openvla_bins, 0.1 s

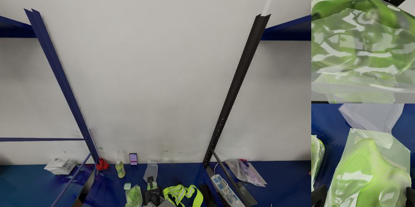R -30 678 656, -13 58 80, 97 -10 22, 88. L -23 769 654, 13 -34 93, 99 5 -12, 60. Base. Camera 1008, 0 -91 -42

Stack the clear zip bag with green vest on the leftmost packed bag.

130 117 124 128 128 128 255 128 129 129 127 128 129 229 128 128 128
